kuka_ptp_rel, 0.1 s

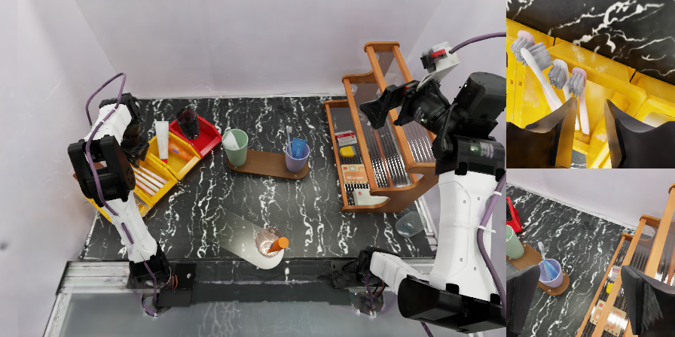R joints -14 63 81 -31 -39 -8, 324 -279 407, 89 42 -18, 43 -90 0, 90. L joints 14 121 101 -68 -25 -57, 375 436 80, -6 42 -91, 93 -30 -20, 26. Camera -123 11 849, 51 2 -86, 0 -100 -2

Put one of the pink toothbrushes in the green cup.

R: GRIP(90.2)
L: PTP_REL {A1 -0.17, A2 0.02, A3 0.26, A4 -0.01, A5 -0.01, A6 -0.08}
L: GRIP(24.0)
